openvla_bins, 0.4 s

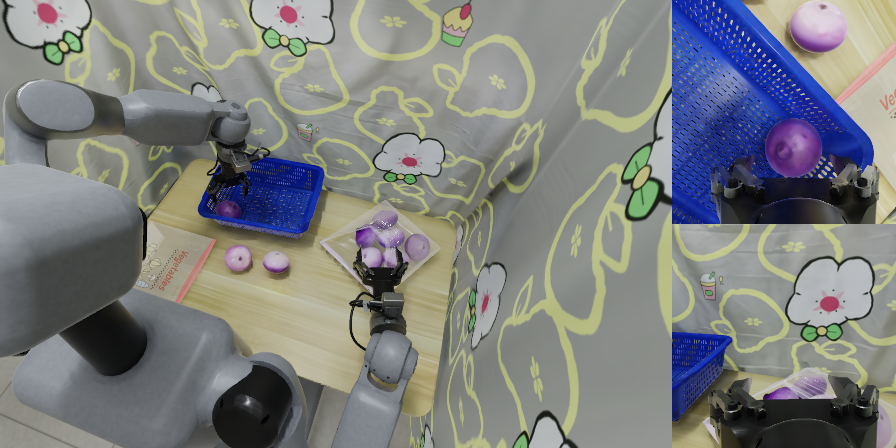R 109 59 869, 0 -68 74, 100 0 0, 88. L -333 -70 1052, -25 62 75, -81 29 -51, 87. Camera 942, 0 -53 -85

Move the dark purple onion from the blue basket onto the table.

128 128 128 128 128 128 255 119 148 152 127 128 128 254
